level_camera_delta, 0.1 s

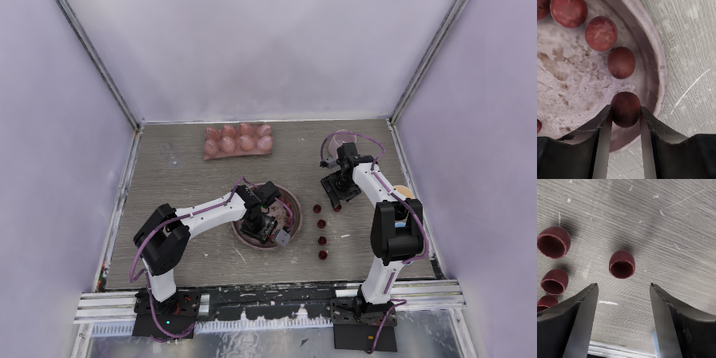R 261 933 453, -8 98 16, 89 0 45, 55. L -43 942 339, 23 97 -12, -46 0 -89, 29. Camera 1002, 0 86 50, 100 0 0

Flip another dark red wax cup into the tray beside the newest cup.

R499507500500500500501 L501506500499500500495
